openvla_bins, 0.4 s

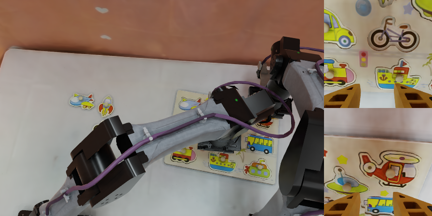R 263 14 811, -2 40 92, 99 11 -3, 30. L 131 91 767, 2 35 94, 99 9 -6, 31. Camera 813, 0 -37 -93

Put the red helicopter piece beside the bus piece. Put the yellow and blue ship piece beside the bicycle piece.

132 131 141 129 128 129 86 147 141 137 125 128 127 86
